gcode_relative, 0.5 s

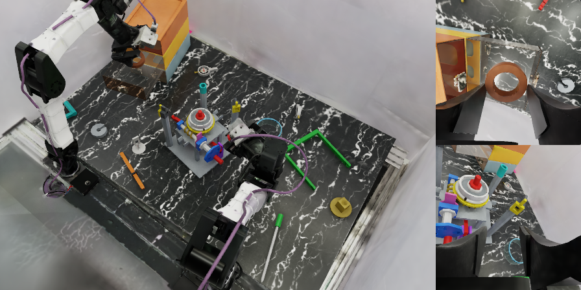R 350 -119 230, 39 92 -9, 81 -29 51, 50. L 375 320 232, 30 -32 -90, -89 -42 -15, 61. Camera -167 -423 1105, 42 31 -85, 60 -80 1

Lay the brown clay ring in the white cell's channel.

T1 G91 G1 X0.0 Y0.0 Z0.0 A0.0 B0.0 C0.0 S49.9
T2 G91 G1 X-12.0 Y-92.9 Z12.1 A0.2 B1.4 C2.0 S20.0
